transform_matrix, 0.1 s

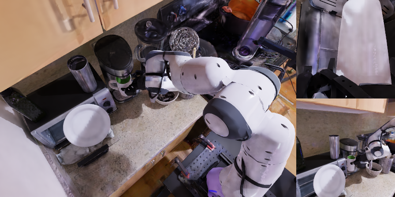R 689 9 123, 78 35 -52, -41 91 -1, 88. Camera 202 303 1006, 33 -32 -89, -70 -72 0
matrix: -0.468 -0.409 0.783 0.689 -0.216 0.912 0.348 0.009 -0.857 -0.006 -0.515 0.123; gripper: 0.088

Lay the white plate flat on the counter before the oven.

matrix: -0.458 -0.412 0.788 0.664 -0.210 0.911 0.355 -0.001 -0.864 -0.003 -0.504 0.130
